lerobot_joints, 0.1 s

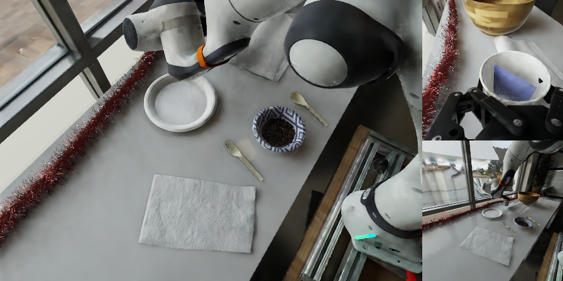R joints 4 41 -11 -93 -59 108 -49, 620 -262 120, -18 -87 -46, -98 20 1, 82. Camera 260 346 735, 25 -37 -90, -84 -55 0
{"j1.pos": 4.2, "j2.pos": 40.8, "j3.pos": -10.6, "j4.pos": -93.4, "j5.pos": -58.9, "j6.pos": 107.8, "j7.pos": -48.7, "grip.pos": 93}

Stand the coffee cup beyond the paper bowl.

{"j1.pos": 7.2, "j2.pos": 34.5, "j3.pos": -10.1, "j4.pos": -103.1, "j5.pos": -59.2, "j6.pos": 107.3, "j7.pos": -43.5, "grip.pos": 93}
